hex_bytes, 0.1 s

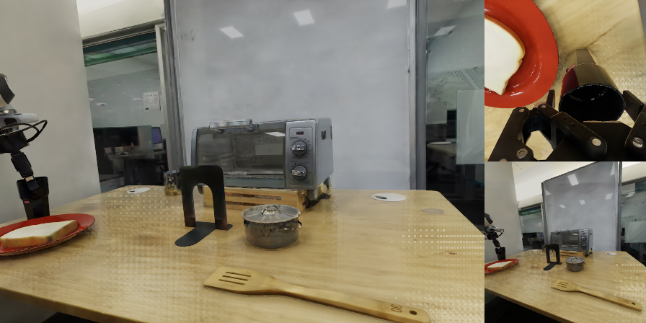R -614 139 816, 19 97 14, -63 1 78, 88. Camera 245, -1 13 99, 100 7 0

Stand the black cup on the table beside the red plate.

800800800800800800001
